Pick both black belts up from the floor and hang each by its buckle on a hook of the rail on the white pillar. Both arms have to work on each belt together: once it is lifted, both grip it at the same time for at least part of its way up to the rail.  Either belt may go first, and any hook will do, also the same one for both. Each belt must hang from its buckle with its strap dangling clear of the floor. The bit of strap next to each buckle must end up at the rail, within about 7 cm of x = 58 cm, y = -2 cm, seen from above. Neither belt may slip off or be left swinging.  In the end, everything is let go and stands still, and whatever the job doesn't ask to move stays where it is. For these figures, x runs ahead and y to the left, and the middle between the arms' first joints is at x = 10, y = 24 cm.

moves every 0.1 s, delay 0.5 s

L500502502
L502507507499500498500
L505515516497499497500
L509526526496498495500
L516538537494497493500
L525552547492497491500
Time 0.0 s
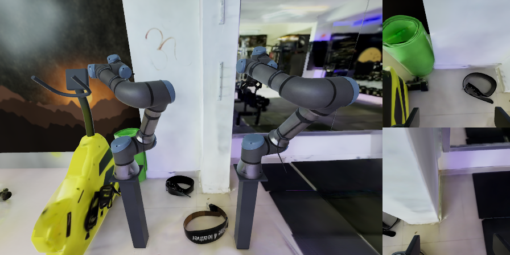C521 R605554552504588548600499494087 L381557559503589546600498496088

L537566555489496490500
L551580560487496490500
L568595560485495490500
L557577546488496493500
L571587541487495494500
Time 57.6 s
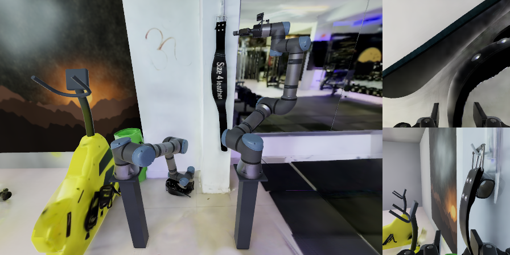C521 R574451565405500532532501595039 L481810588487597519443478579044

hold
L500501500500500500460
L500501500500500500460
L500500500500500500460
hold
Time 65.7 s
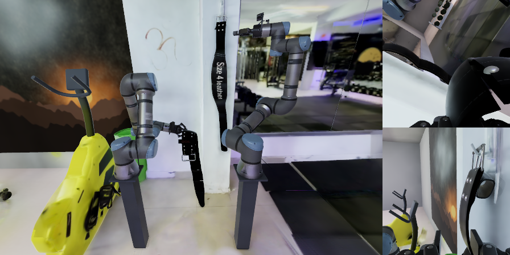C521 R574451565405500532532501595039 L493628566597525502480580443012

L530423488482498499490
L535417486482498500490
L528435489486498500490
L531433488486498500490
L533432487486498501490
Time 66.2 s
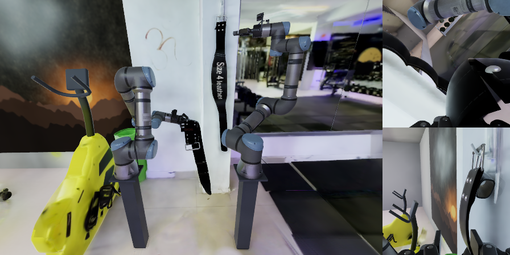C521 R574451565405500532532501595039 L500606564597523498483566427012

L537425485485498501490
L540419484484498501490
L532436487488499500490
L533434487487499500490
L534432486487498500490
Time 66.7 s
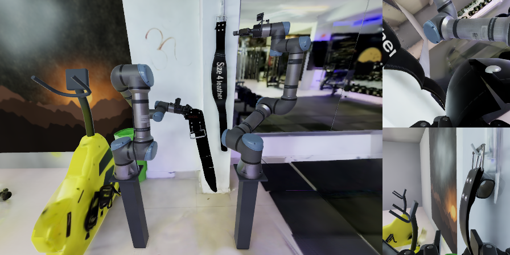C521 R574451565405500532532501595039 L511582560597522496485551416012

L537425485485498501490
L530440488488498501490
L521457492492499501490
L512474495495499500490
L506486498
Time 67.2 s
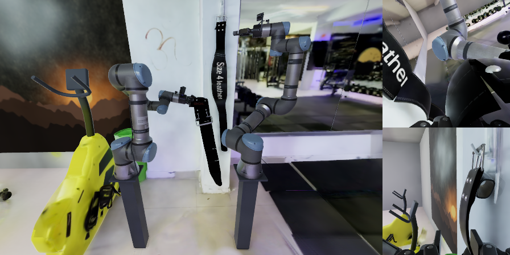C521 R574451565405500532532501595039 L520564556597522494486540409012

L503493500
L501496500
L501498501
hold
hold
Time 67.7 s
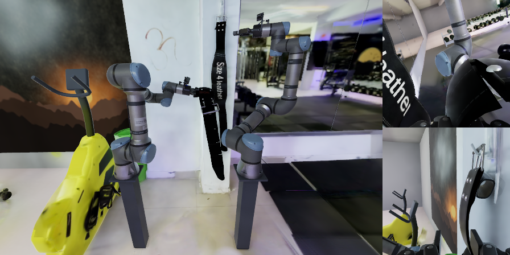C521 R574451565405500532532501595039 L527550553597521493487530405013

hold
hold
hold
hold
hold
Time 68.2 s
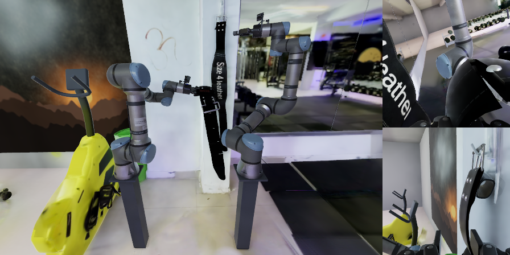C521 R574451565405500532532501595039 L528548553598521493487530405013

hold
hold
hold
hold
hold
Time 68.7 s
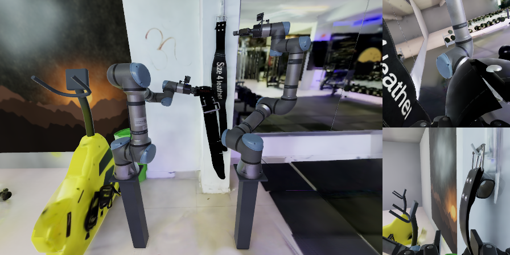C521 R574451565405500532532501595039 L528549554598521493487530405013

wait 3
R499506496499499500500
R497520484498496498500
R493543465494491497500
R490572444490486494500
R486604423486482490500
R488589435488485491500
R486612422484483488500
R490585442488488490500
R488610427483486486500
R492586444487489489500
R490612429482487485500
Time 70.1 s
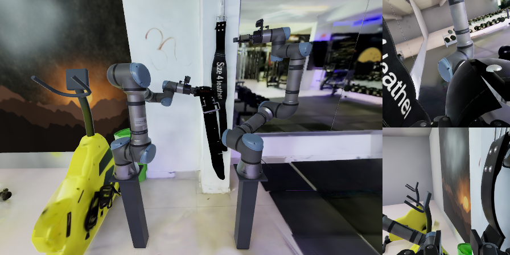C521 R571469550402508520521507598039 L528549554598521493487530405013

R493587445486490488500
R491611432482489484500
R490625425479490480500
R492603439482492483500
R493607437481493482500
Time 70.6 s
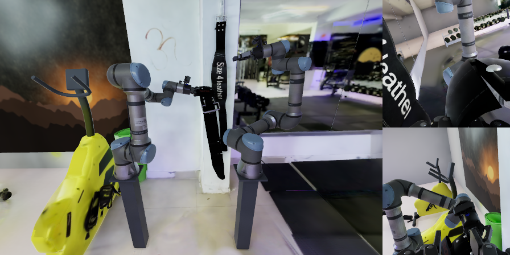C521 R568498531403522504509520598039 L528549553598521493487530405013

R494596444483494483500
R496580454486495486500
R497557468490497490500
R498535480493498494500
R499518490496499497500
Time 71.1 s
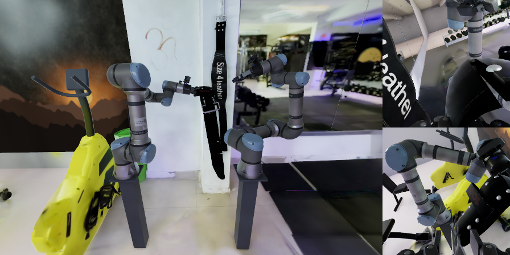C521 R565531511408538489504536593039 L528549553598521493487530405013

R500509495
R501504498
R501502499
hold
hold
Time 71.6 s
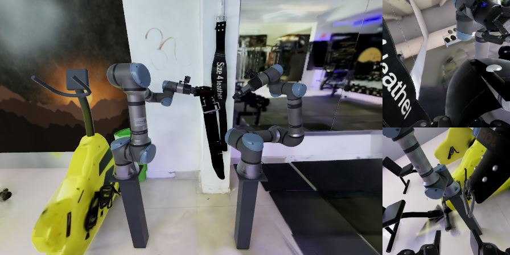C521 R564550500414547480505546588039 L528549554598521493487530405012

hold
hold
hold
R493505503
R475520508498501499500
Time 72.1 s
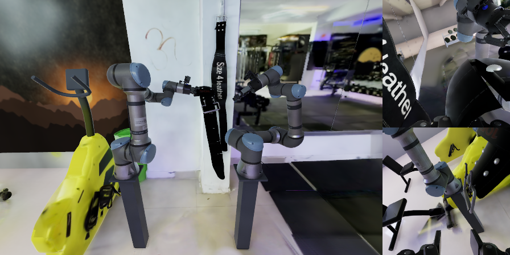C521 R564551499414547479505547588039 L528549554598521493487530405012

R452538512496501498500
R430553511495502498500
R420558507494502498500
R428551503495502499500
R447536500496501500500
R467522498
R482512498
R491505499
R496502499
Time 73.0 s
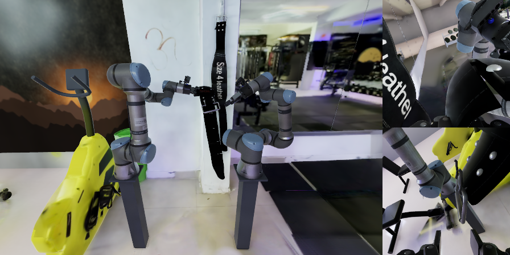C521 R548564502415548479507551586039 L528549554598521493487530405012

R498501500
hold
hold
hold
R500499500500500499460
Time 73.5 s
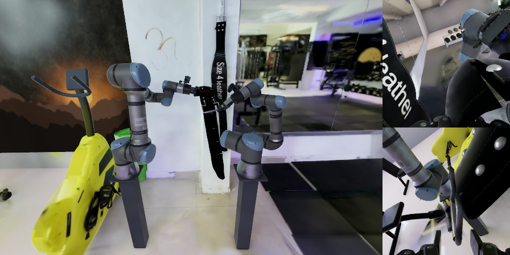C521 R540569501415547478508553585039 L528549554598521493487530405012

R500499500500500499460
R500499500500500499460
hold
R500500500500500500470
R500500500500500500486
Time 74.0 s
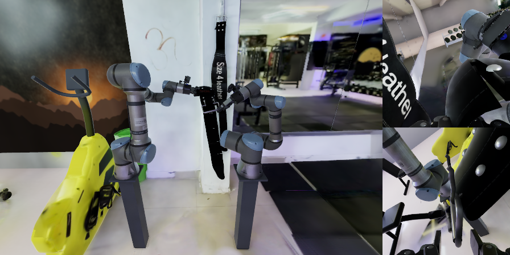C521 R539569501415547478508553585039 L528549554598521493487530405012

R500500500500500500487
R500500500500500500487
R500500500500500500487
hold
hold
